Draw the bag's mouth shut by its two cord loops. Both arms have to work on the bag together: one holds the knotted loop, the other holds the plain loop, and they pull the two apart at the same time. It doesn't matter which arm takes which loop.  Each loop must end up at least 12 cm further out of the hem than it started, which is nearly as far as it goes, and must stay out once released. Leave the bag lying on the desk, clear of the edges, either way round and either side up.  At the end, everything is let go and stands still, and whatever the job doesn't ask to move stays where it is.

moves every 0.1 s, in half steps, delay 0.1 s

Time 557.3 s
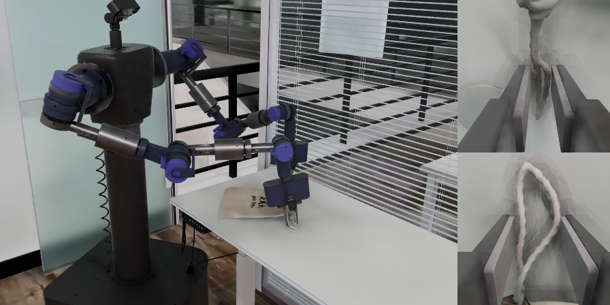C520 R559718650517598505403518481027e459643629 L565715737501600500402501478013e510671796

R509496478499490498490 L511500519501508497490
R508500476499488498490 L512500521501510497490
R509500478499490498490 L511500519499510498490
R507500478500492500490 L511500517500508500490
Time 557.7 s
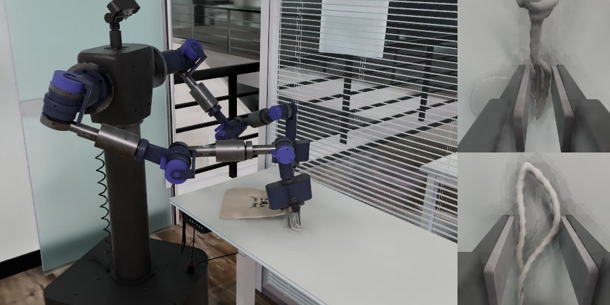C520 R560717646518598506406519473027e460642626 L567715741502600499401502486013e511670799

R508500480500492500490 L511500517502508499490
R508498480499492498490 L510500516501506497490
R506500483 L509500514499504498490
R505502485500496500490 L507500514500504500490
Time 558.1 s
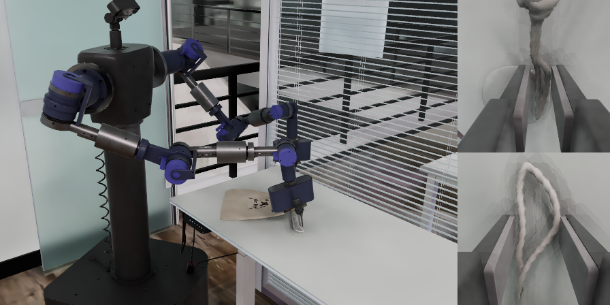C520 R562717642518598508408520466027e461642623 L569715744503600499400503494013e512670803

R505500485500496500490 L507500512500504500490
R505498485500496500490 L507500512502504499490
R506498487500496500490 L506500511502504499490
R504500488 L506500511
